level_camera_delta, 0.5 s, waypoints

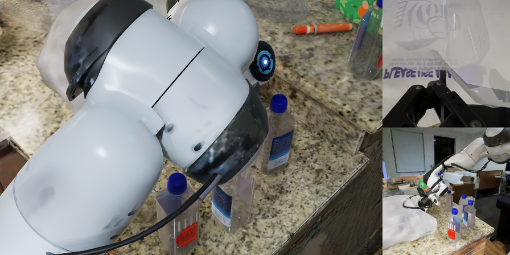R -44 807 882, -49 64 60, 77 -2 64, 56. Camera 845, 0 75 67, 100 0 0

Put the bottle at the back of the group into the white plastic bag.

R579408385456505467501
